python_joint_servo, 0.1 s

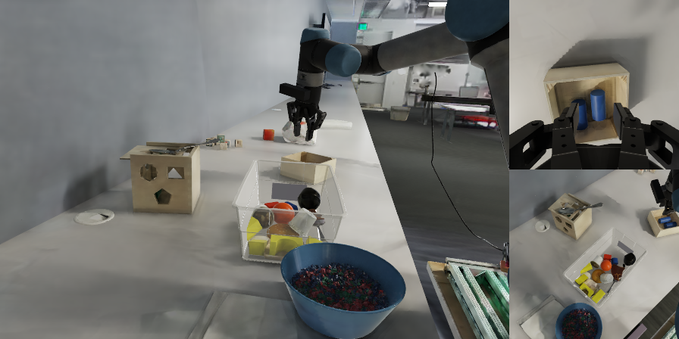R joints -228 -64 76 -113 -96 -108, 561 -458 152, 6 -21 -98, 86 -49 15, 37. Camera 441 615 350, 23 -93 -29, -97 -26 5
arm.servo_j([-3.978, -1.112, 1.328, -1.981, -1.669, -1.891])
arm.gripper.move(0.037)

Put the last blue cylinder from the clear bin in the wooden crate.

arm.servo_j([-3.891, -1.250, 1.427, -1.863, -1.644, -1.736])
